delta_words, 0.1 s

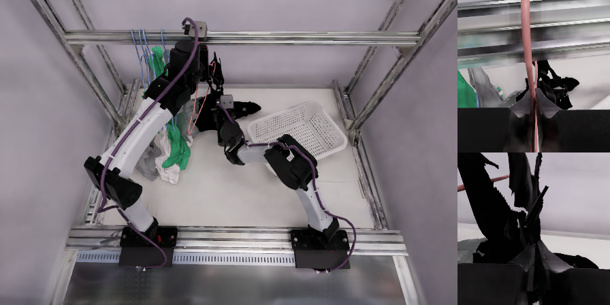R -33 736 657, -7 -23 97, 100 0 8, 4. L -88 538 632, 14 24 96, 99 0 -14, 4. Camera 957, -1 87 50, 100 1 0

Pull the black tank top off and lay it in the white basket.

R left 4 up 1 away 3 ccw 1 close 4 L right 0 close 4
